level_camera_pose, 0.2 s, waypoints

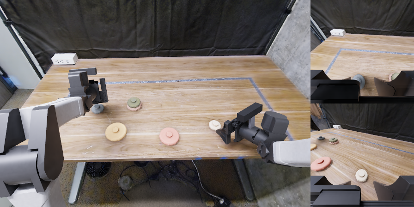R 287 583 397, -46 38 80, 86 -3 51, 74. L -273 532 532, -11 49 86, 99 0 13, 74. Camera 626, -1 73 68, 100 1 0
R572646349454538580586497551074 L432633383489549586599500513074

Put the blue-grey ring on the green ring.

L428637381486553584599501516074
